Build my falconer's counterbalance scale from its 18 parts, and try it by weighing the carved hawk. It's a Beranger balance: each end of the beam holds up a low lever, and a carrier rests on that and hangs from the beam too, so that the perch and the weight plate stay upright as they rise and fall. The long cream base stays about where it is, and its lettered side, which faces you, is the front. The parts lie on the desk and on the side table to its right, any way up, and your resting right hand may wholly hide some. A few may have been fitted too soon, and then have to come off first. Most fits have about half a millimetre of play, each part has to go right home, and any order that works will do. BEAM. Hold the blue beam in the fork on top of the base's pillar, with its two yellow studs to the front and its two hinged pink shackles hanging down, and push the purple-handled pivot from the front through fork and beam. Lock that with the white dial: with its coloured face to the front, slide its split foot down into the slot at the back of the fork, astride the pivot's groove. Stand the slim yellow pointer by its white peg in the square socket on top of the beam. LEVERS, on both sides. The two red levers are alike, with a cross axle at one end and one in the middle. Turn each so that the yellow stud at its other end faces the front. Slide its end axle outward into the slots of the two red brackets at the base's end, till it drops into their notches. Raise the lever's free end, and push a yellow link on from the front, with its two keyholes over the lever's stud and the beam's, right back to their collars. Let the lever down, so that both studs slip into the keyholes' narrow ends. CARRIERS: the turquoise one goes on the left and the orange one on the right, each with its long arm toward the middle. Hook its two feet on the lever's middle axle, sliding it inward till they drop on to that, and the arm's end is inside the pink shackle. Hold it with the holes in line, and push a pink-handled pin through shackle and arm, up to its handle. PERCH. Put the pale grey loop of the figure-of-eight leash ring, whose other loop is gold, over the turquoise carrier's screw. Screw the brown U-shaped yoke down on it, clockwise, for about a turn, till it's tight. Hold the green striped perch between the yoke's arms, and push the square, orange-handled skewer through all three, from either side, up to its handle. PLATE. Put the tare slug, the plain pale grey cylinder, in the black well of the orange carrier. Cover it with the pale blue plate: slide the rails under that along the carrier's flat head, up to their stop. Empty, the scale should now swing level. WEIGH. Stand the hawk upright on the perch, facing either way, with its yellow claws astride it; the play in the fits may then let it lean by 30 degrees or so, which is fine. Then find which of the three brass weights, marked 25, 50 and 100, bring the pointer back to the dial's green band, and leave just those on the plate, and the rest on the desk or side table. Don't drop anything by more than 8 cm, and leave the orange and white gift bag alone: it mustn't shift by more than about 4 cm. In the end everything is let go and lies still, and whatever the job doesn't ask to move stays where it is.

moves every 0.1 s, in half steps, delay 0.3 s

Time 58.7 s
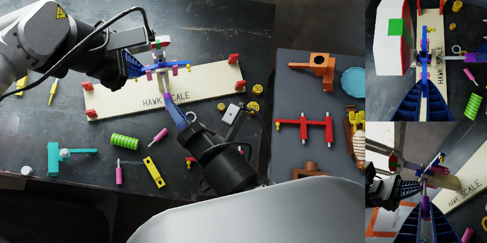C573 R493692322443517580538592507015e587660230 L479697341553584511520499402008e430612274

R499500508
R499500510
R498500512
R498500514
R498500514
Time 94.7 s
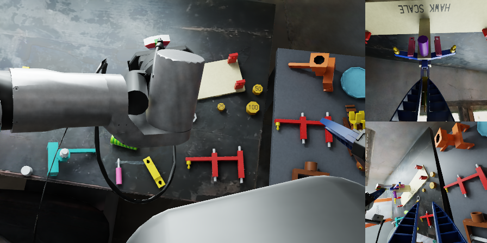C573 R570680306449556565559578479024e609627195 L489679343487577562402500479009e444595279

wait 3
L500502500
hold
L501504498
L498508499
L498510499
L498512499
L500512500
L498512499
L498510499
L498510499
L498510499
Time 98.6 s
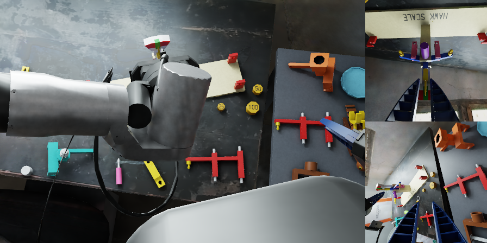C573 R570680306449556565559578479024e609627195 L490678337487577562402500480018e442594279

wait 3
L500502500e498502499
L496510499495502496500e484508497
L493518496488506492500e465516493
L486526491483508486500e445524487
L482528492485510482500e433530480
L473528493485512481500e425536472
L464524495488514479500e417538463
L454518500492514479500e415538451
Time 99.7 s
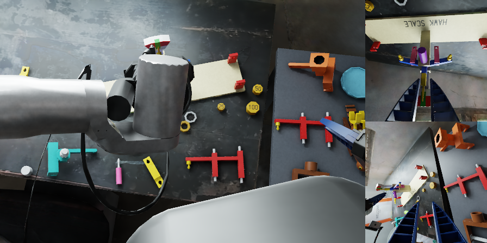C573 R570680306449556565559578479024e609627195 L488680337495582557401505485018e435597276

L442512502496512480500e415536443
L429506506502510482500e418532436
L420500508509510486500e422526429
L412494507512510489500e430518425
L408490504515508492500e438512425
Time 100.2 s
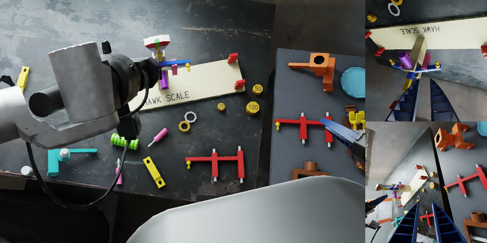C573 R570680306449556565559578479024e609627195 L478684337517585550402521498018e415605265

L406486503518506497500e448506428
L416488500516506503500e459502438
L429488498514504502500e470498450
L446490497510502503500e479496462
L467496498e488498477
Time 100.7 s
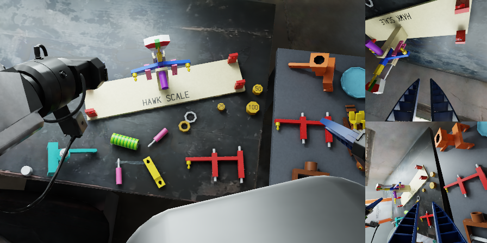C573 R570680306449556565559578479024e609627195 L456681339527576559404525510018e399608248

L490498499e495500490
hold
hold
hold
hold
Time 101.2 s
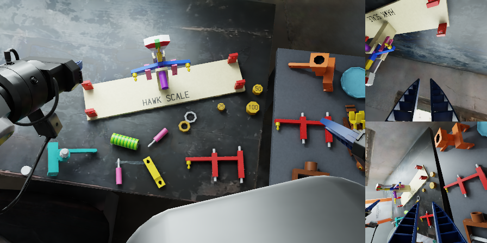C573 R570680306449556565559578479024e609627195 L447679339526573563404523513018e395608241

L497500503502500501500e499504497
L484502516504500506500e502510501
L467506529505500510500e505518504
L452510539504500514500e510528508
L438516543503498518500e512536508
L426524541501498517500e514542509
L418532532499498516500e517546506
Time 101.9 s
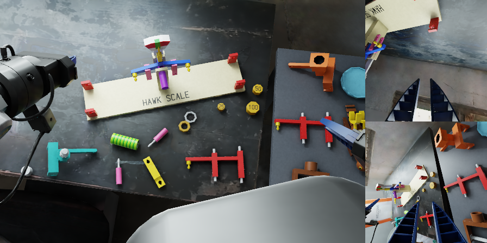C573 R570680306449556565559578479024e609627195 L443679342523573565403519514018e395609241

L409544521493494515500e518548504
L412558507489496513500e522550503
L416566492486496510500e521550500
L424576475484496505500e520548496
L436578464485496501500e521544494
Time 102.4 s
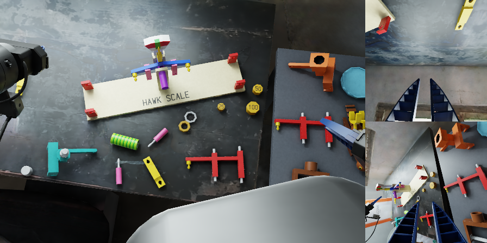C573 R570680306449556565559578479024e609627195 L421687351510576564401501514018e399621243

L447576456484498499500e518540491
L462568454484500497500e517532493
L476552465489498496500e512524495
L488534477494498498500e508514496
L497516489e503506499
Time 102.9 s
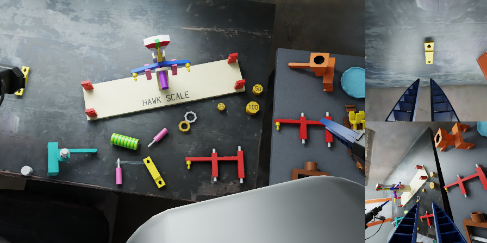C573 R570680306449556565559578479024e609627195 L404705343505585553401498514018e404631242

L501504496
hold
hold
hold
hold
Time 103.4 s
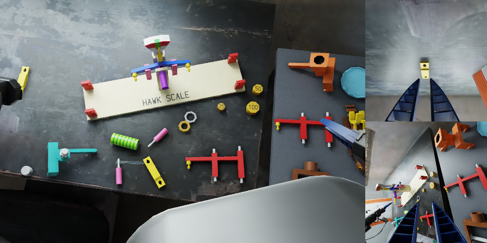C573 R570680306449556565559578479024e609627195 L401711339506586550401499513018e406634241

L502512507498500499513
L503522511498500499513
L505524516500502500508
L505522516
L505520516
L506520515
L505516512
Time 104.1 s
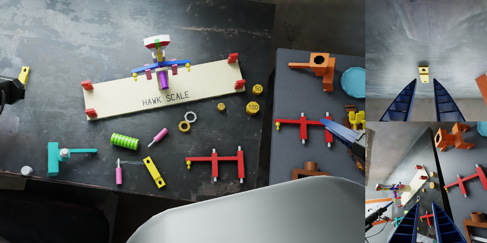C573 R570680306449556565559578479024e609627195 L401715341506587549401499513030e408635245

L505512510
L506508508
L504506508
L503502505
L503498503
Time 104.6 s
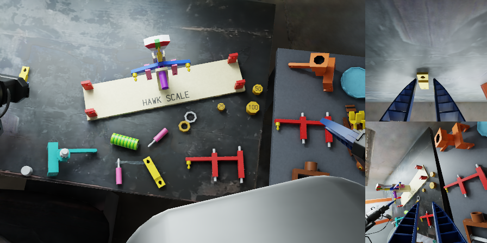C573 R570680306449556565559578479024e609627195 L401719344506587549401499513030e413636249

L503498503501500498470
L502500501500500500470
L502500501500500500483
L504500501500500500485
L500502500500500500485
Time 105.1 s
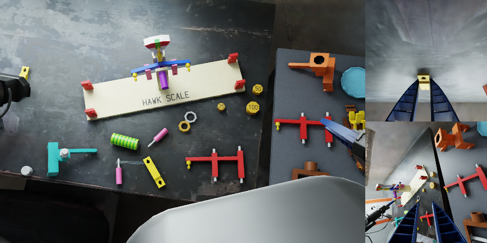C573 R570680306449556565559578479024e609627195 L402719344506587549401500513017e413636250

L500502500500500500485
L500490500
L502480501
L498460499
L497446497
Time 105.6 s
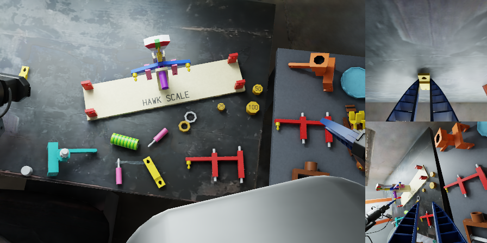C573 R570680306449556565559578479024e609627195 L402719344506587550401500513017e413636250

L494438498
L496438499
L496462501
L497486501
hold
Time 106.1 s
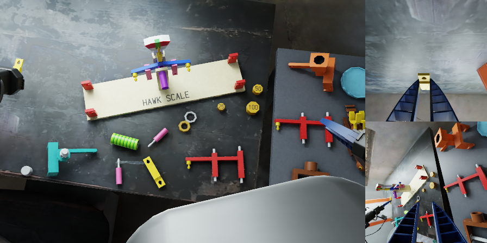C573 R570680306449556565559578479024e609627195 L402708344507587549401500513017e408633247

hold
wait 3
R496500501e501502503
R482502503502494501500e500508506
R460504506504486501500e499520516
R437508507508480502500e498532527
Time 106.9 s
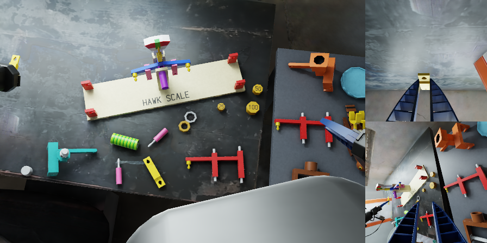C573 R570680306449556565559578479024e609628196 L402704344506587550401500513017e406631246

R415508508512474502500e495540534
R394508508514468502500e492548544
R376504506518460502500e488556555
R359498500523454501500e485558565
R345492492525448500500e480560574
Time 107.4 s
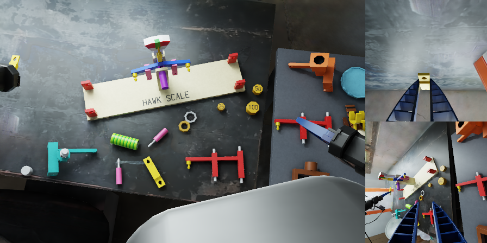C573 R556681307439552559561579494024e609634201 L402704344506587550401500513017e406631246

R334486480532442500500e477558583
R327480469536438499500e470554591
R324478451540434498500e465550600
R326472435547428498500e459544607
R337476418552424496500e453534611
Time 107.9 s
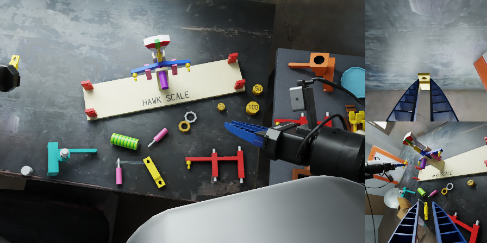C573 R519680304417542538555574539024e604648219 L402704344506587550401500513017e406631246

R352480404557422493500e448524616
R371490393561420493500e443514616
R392500387566418492500e439502617
R417516387569418489500e436490614
R442530393571418487500e434478611
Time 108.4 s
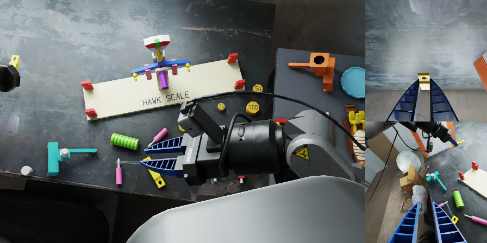C573 R480676285408539497514540591024e593656245 L402704344506587550401500513017e406631246

R467544407574416486500e433468604
R490558427575418484500e432460598
R510568451573420484500e434452588
R525574475573422482500e436444580
R537574504571426481500e439440571
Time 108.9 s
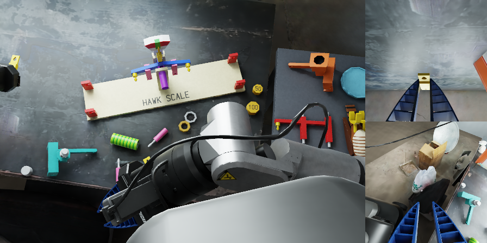C573 R464683260429561466446482582024e578652272 L402704344506587550401500513017e406631246

R544568527569430480500e444438562
R549562550566436477500e447436554
R549552564562442476500e450436545
R546540578557448479500e455438536
R542528583551452479500e463442530
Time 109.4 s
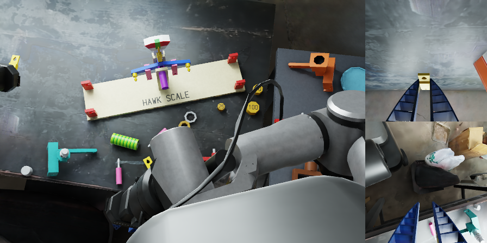C573 R472701259462590478408463512024e563639290 L402704344506587550401500513017e406631246

R538518584545460479500e467448523
R530508575539468483500e472456516
R524502562532474485500e477464512
R516500547523482488500e483474507
R507500530513490494500e490484505
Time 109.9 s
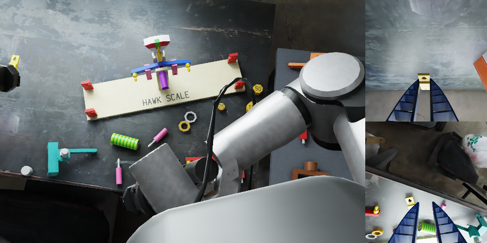C573 R483709278482598510409487460024e553625298 L402704344506587550401500513017e406631246

R504500514505496497500e497494501
hold
hold
hold
hold
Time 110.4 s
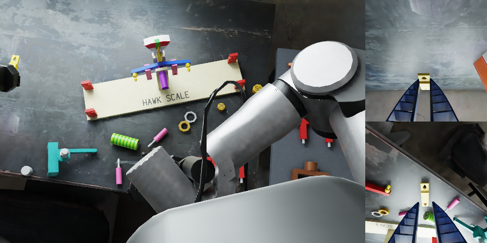C573 R486709286487597521414500449024e550620299 L402704344506587550401500513017e406631246

R499512504500500500507
R498524508502500501507
R496530505500500500505e484492499
R497530503e479488500
R497524510
R498524508
R497520503
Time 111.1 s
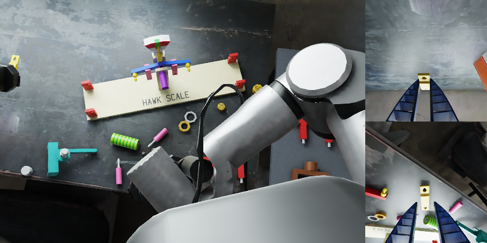C573 R485714287486597522414499449030e549621299 L402704344506587550401500513017e406631246

R498518499
R498512499e490498499
R499510497e492496499
R500504500
hold
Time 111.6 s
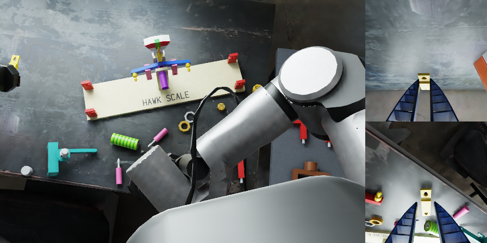C573 R484718289487597522414500449030e547621298 L402704344506587550401500513017e406631246

R500500500500502500469
R500500500500500500469
R498500499500500500483
R500500500500500500484
R501500498500500500484
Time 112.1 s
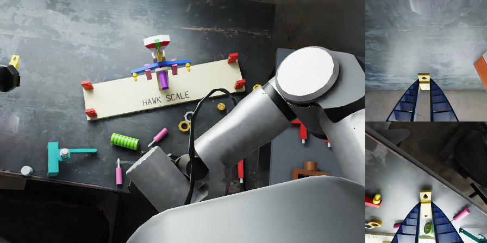C573 R484719289487597522414500449017e546620298 L402704344506587550401500513017e406631246

R501500498500500500484
R500490500
R500480500
R500460500
R497442501
R495434503
R495434503e491438514
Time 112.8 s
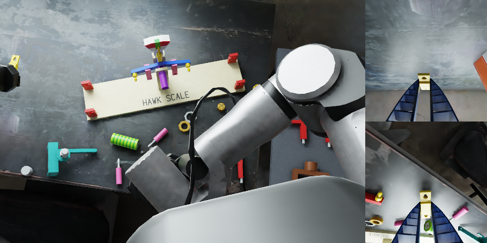C573 R484718288487597522414500448016e546620299 L402704344506587550401500513017e406631246

R497460501e491454510
R496484505
hold
hold
hold
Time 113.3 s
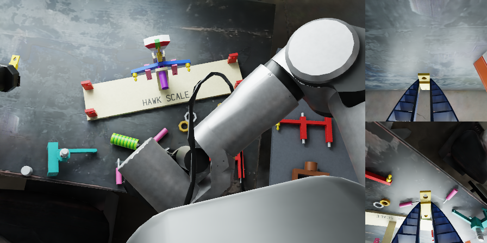C573 R484704288487597522414500449016e546609302 L402704344506587550401500513017e406631246

R502502494497502501490e502502501
R503510478489504503490e510508501
R506520456475508505490e523516501
R507526433464512507490e535526501
R504524417455518510490e546534500
R500518401447524514490e556540497
R492506394439530518490e565544494
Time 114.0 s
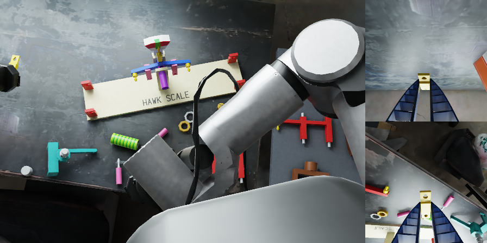C573 R485707282485598511412492452016e549611302 L402704344506587550401500513017e406631246

R484492394434536521490e573546488
R473474407436542523490e578548481
R466460424435548525490e584548475
R460446449434556527490e588544468
R461442485438562528490e591540460
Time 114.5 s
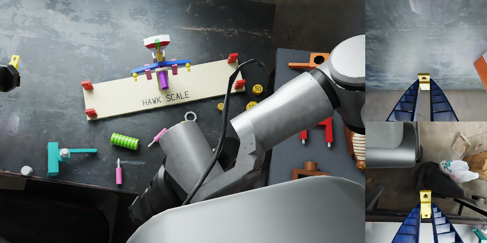C573 R482708257467589468408462488016e564621300 L402704344506587550401500513017e406631246

R464442520441566527490e591534454
R477450551446570524490e588528451
R492462584454574519490e582520447
R513478601460574514490e579514444
R529488610467572512490e573508444
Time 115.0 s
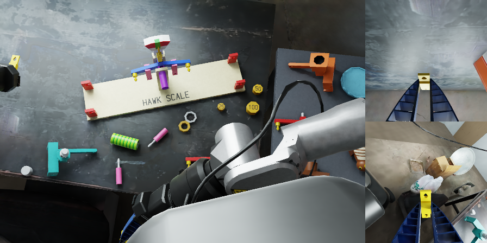C573 R472694251426552456433453557016e585630291 L402704344506587550401500513017e406631246

R550506613470568507490e565502448
R565516610475564505490e558496450
R574524597481558500490e551494453
R575526581486548498490e543494459
R568522564488540498490e532492466
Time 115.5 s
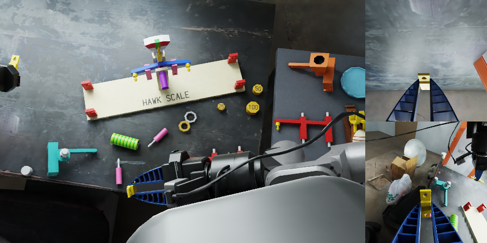C573 R478690278405533498489473596016e603632279 L402704344506587550401500513017e406631246

R554518547492530498490e522492478
R534512526494516498490e513496485
R514504509498506499490e506498494
R503500503
hold
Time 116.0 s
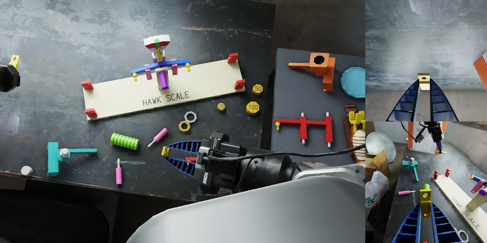C573 R493695295411535528523483596016e612631271 L402704344506587550401500513017e406631246

hold
hold
R494496504501504503490e497508497
R481490521503514509490e487528487
R466482541503528518490e473554474
R464478566505544525490e459574459
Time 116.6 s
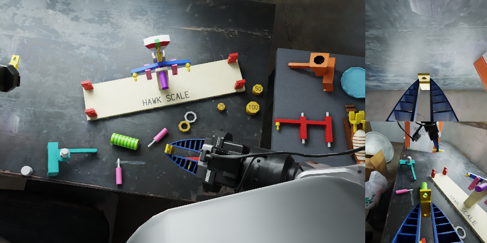C573 R494695297411535530526483595016e611632270 L402704344506587550401500513017e406631246

R476478581502556526490e445586442
R502488585498566525490e436588427
R532504584493576521490e428582416
R557524569489578513490e421570411
R575538547484574510490e423556414
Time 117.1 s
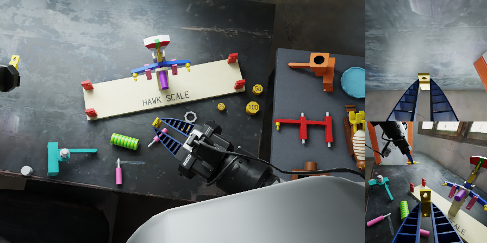C573 R488690311423519561559487579016e603646261 L402704344506587550401500513017e406631246

R581546524482566505490e432538423
R569546508483552501490e444526438
R544532500490532499490e464514461
R521516499496514499490e487504483
R506504500
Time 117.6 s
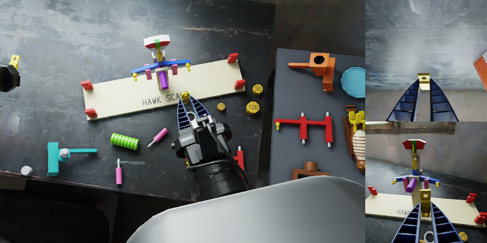C573 R502695325467520592594498534016e587660243 L402704344506587550401500513017e406631246

hold
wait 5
R497506522
R493512542
R493506534
R491504529
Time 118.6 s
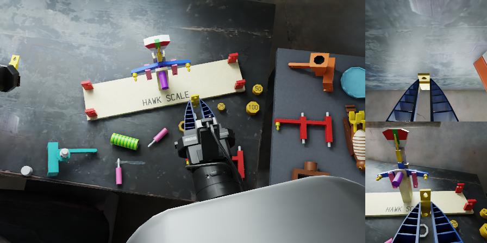C573 R507699325481525595598499520016e582662238 L402704344506587550401500513017e406631246

R490508530
R491506533
R493504523e498498527
R493502517e500496527
R493500517
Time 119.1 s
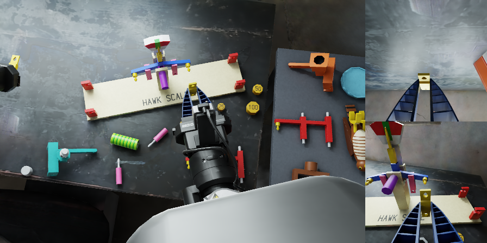C573 R506701332481525595598499520016e579662243 L402704344506587550401500513017e406631246

R495500515
R496500513
R496500513
R496502513
R494502513
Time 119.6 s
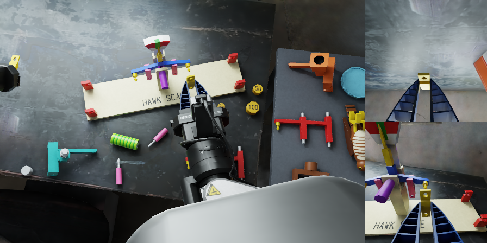C573 R505702337481525595598499520016e577662248 L402704344506587550401500513017e406631246

R495500509
R496498505
Re505496512
Re505496512
hold
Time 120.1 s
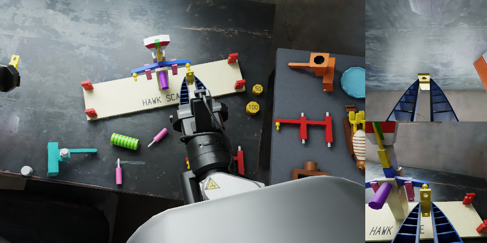C573 R505702340481525595598499520016e576662250 L402704344506587550401500513017e406631246

hold
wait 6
R500502500497500501490
R502502501
R501498504
R500500506
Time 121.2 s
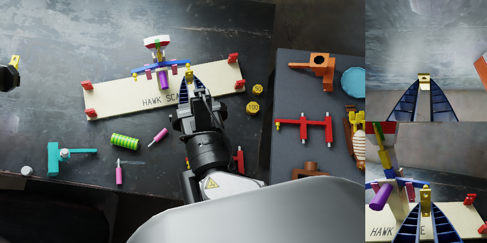C573 R504703340481525595598499520016e577661251 L402704344506587550401500513017e406631246

R500500506
R500502506
R499502508
R499502508
R499502508e501496515
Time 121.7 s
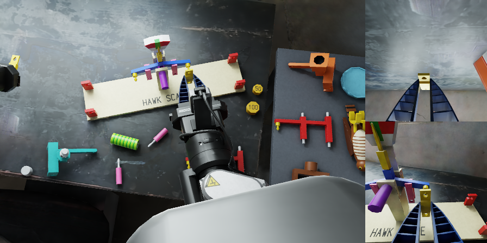C573 R504702341480525595598500520016e577661252 L402704344506587550401500513017e406631246

R498502508e501496517
R498500506
R499502504
R501502503
hold
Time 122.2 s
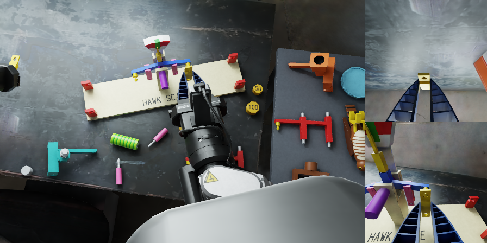C573 R504702343480525595598500520016e577661254 L402704344506587550401500513017e406631246

hold
hold
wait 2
R498506499
R498510499
R500508500
